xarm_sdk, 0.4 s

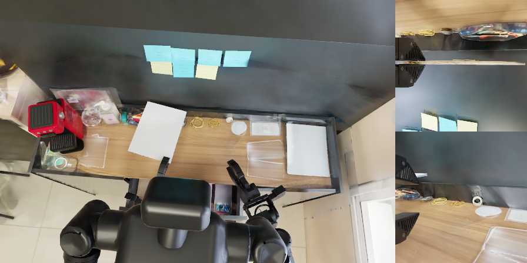R 282 -184 108, 81 49 -31, -31 -9 -95, 45. L 283 86 109, 98 -21 0, 0 1 100, 4. Camera 19 -48 1214, 34 1 -94, 8 -100 2
right.set_servo_cartesian([281.8, -183.7, 108.0, -108.1, 4.5, -60.4])
right.set_gripper_position(352)
left.set_servo_cartesian([283.1, 86.1, 109.1, 89.8, 0.4, 77.8])
left.set_gripper_position(33)

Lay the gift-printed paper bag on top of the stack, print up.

right.set_servo_cartesian([284.1, -156.4, 107.3, -105.6, 4.3, -57.7])
right.set_gripper_position(363)
left.set_servo_cartesian([283.0, 86.1, 109.1, 89.8, 0.4, 77.9])
left.set_gripper_position(0)
